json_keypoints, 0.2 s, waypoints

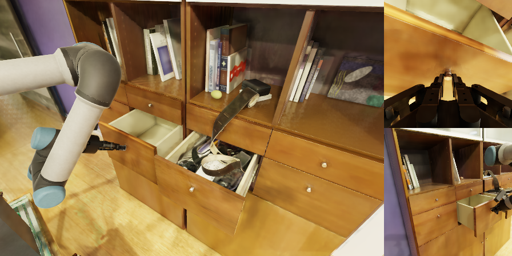R 457 60 158, 80 -13 -58, 17 -89 42, 13. Camera 205 -594 708, 61 55 -57, 68 -73 1
{"arm": {"points": [360.5, 74.7, 227.6, 454.3, 74.2, 151.0, 459.8, 44.9, 165.0]}}

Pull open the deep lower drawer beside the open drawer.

{"arm": {"points": [352.7, 72.4, 227.8, 447.4, 65.8, 153.7, 450.8, 47.9, 162.2]}}
